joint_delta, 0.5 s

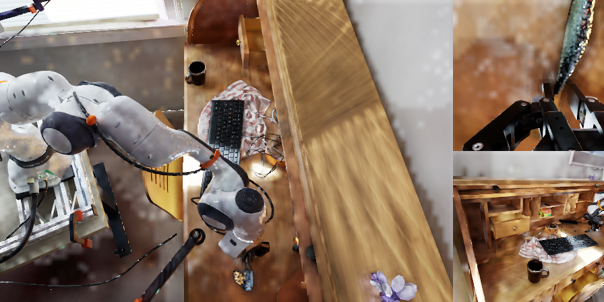R joints -31 63 -26 -68 12 135 67, 497 -612 15, -9 -25 -96, 89 -45 3, 24. Camera 391 -693 1015, 19 41 -89, 90 -44 -1

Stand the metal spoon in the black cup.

R506493500477500526498501
